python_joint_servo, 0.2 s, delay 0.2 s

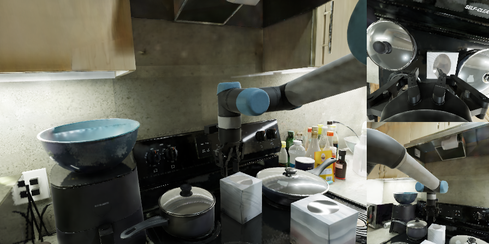R joints -197 -65 83 -108 -90 -19, 665 -62 184, 1 0 -100, 4 -100 0, 50. Camera 158 466 484, 82 -55 -17, -57 -82 -6
arm.servo_j([-3.437, -1.134, 1.446, -1.888, -1.570, -0.333])
arm.gripper.move(0.050)

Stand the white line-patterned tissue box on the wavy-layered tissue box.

arm.servo_j([-3.442, -1.119, 1.468, -1.924, -1.569, -0.332])
